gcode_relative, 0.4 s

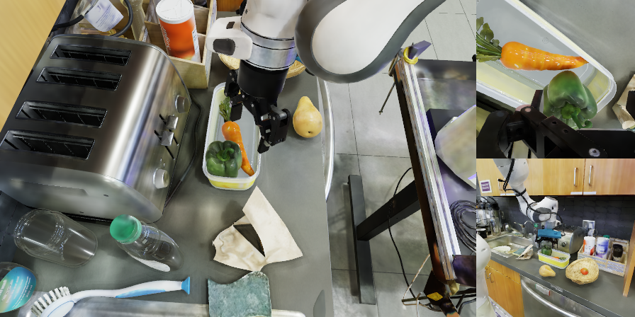R 498 71 116, 12 23 -96, -60 79 12, 87. Camera 497 376 607, 3 -46 -89, -100 -7 0

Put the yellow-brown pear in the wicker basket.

G91 G1 X-45.2 Y-27.7 Z-5.6 A-4.0 B0.3 C15.7 S86.6
